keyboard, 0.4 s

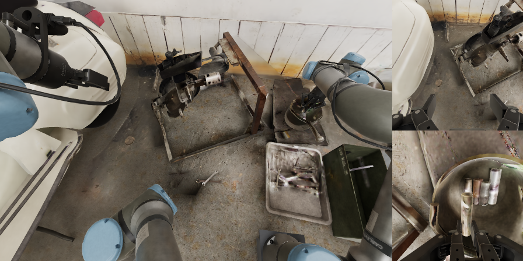R 569 792 573, -27 95 -16, 91 20 -36, 18. L -305 323 335, 4 87 49, 99 2 -11, 88. Camera 939, -5 87 50, 100 5 0

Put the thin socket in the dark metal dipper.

R> f23 x18
